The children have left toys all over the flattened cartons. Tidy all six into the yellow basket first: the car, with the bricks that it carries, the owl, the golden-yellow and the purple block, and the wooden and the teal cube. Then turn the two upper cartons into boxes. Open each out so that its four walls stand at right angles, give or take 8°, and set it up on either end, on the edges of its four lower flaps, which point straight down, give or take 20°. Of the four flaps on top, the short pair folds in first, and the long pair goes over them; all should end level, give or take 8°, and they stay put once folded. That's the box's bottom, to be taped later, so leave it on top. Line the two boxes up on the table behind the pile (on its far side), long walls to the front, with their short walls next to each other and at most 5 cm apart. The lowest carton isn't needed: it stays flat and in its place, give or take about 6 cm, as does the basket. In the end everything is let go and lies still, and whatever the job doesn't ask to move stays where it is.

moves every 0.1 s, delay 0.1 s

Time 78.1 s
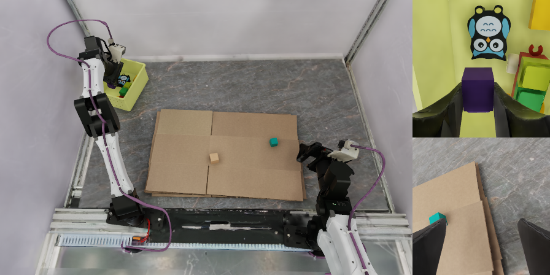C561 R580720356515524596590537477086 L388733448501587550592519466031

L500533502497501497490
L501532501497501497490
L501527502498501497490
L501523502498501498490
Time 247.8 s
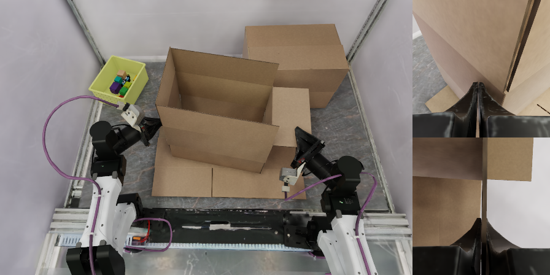C561 R556686356436503577495400500002 L456687370574505567567502425000

R500500500500500500540 L493500504
R500495500502500500540 L491498504
R500477500508499500540 L489497504
R499471500510499500540 L490496502501501500500
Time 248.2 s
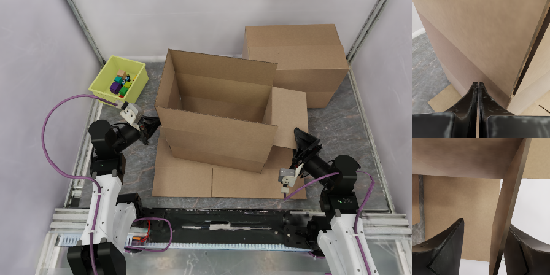C561 R557694356437511577495401510050 L454687372573506568568501427000

R498470500511499500527 L491497501
R498455504508499502506 L491495503499502501500
R497440508506500503500 L491492506498502501500
R496439508506500503500 L493492504
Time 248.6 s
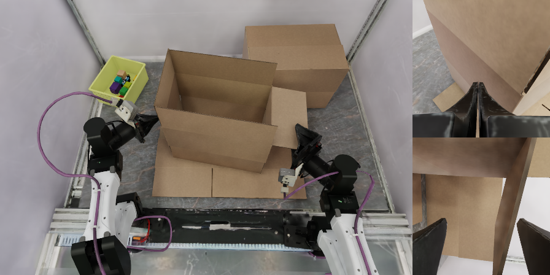C561 R557695356438512577495401511084 L451687373572506569569500428000

R496435507507500503500 L493495504497501501500
R497439504506500503500 L492498504497500501500
R498446503505500503500 L493498503497500501500
R496439504507500502500 L492494504498500502500
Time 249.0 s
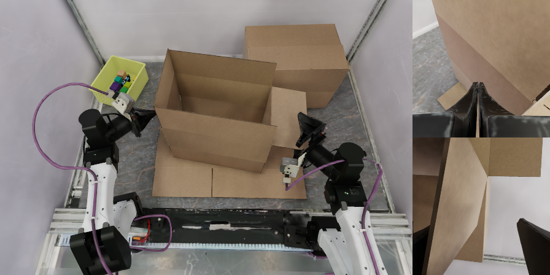C561 R556681360438512577495401512084 L448684377572508569569498428000

R495437504507499502500 L492494505497500502500
R495442503507499502500 L493495504497501502500
R489439507508500502500 L494494504497501502500
R481442510508500502500 L495495503496501501500
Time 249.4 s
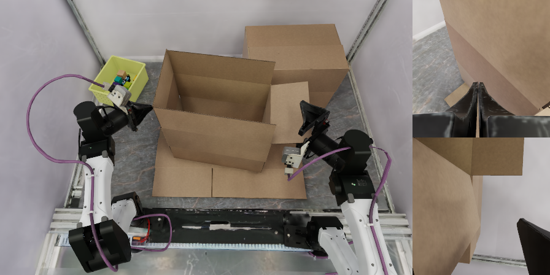C561 R555671362438513577495401513085 L446680379571511570570498429000

R481446509508500502500 L496494502497502501500
R489446512507502505500 L498492502498502502500
R497447512505504507500 L501492503497503502500
R513448505501504512500 L503489503497503503500
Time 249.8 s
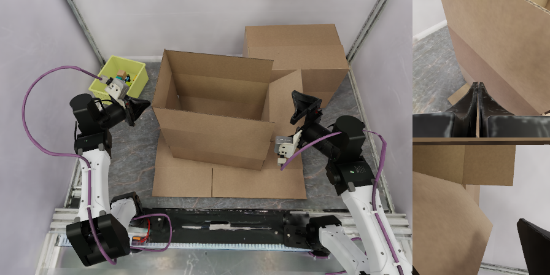C561 R549667366437517576493402516085 L445678381571513569570497429000

R527448497498504516500 L504489504497503503500
R531456491497503516500 L503494502497503503500
R523462490494502518492 L500495503496501503500
R507467488491499519492 L498494505495500503500
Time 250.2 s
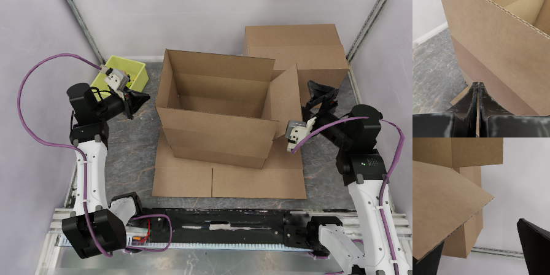C561 R559660369443517581506403525084 L446672384572515567568499427000

R499469490488499520484 L499490506495501503500
R500470492486502521489 L500488506496502504500
R502472494486504521482 L500489504495502504500
R502474494485506521488 L501491503495502504500
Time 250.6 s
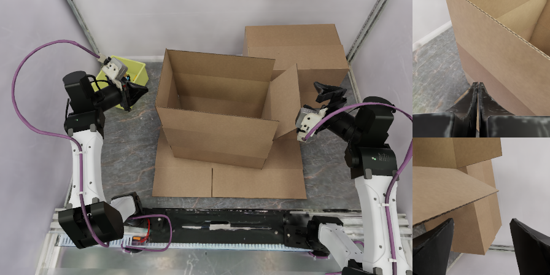C561 R561658367442522579522411540066 L445666387573519566568499426000

R501475494485506521481 L501491503495502503500
R499473494485506521488 L501491503495502503500
R497473494485505521482 L501491503495502503500
R496473494485504521489 L501490503495503503500
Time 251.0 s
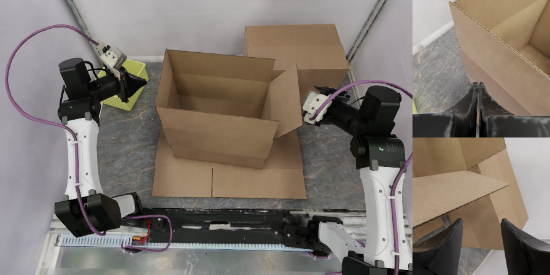C561 R561657367443527577537425554046 L445661389573522565566499425000

R496474494485505521482 L502490503495503503500
R495475494485505521489 L501490503494503503500
R494474494485505521483 L502491502494503503500
R493474494485505521489 L501491501494503503500
